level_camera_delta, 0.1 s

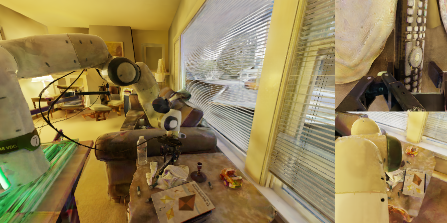R 17 559 765, -11 97 -21, -92 -2 39, 56. Camera 579, 0 27 96, 100 -2 0

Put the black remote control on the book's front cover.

R504503502501500498499
